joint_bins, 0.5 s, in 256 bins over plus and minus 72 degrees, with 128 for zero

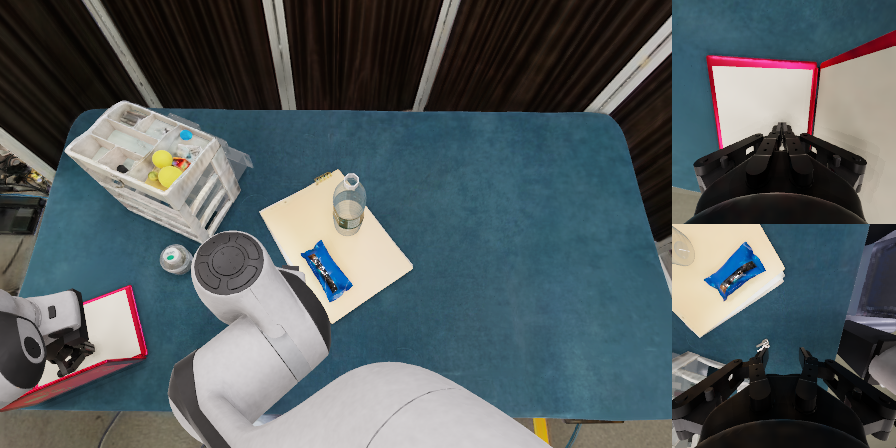R joints 20 5 26 -140 7 150 86, 348 123 141, 0 14 -99, -100 3 0, 48. L joints 25 10 10 -156 1 160 55, 299 466 27, -11 -3 -99, -91 -40 11, 2. Camera 237 -28 856, 35 -1 -93, -2 -100 0

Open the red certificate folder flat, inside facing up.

128 128 128 128 128 128 128 144 126 131 124 135 127 125 123 0
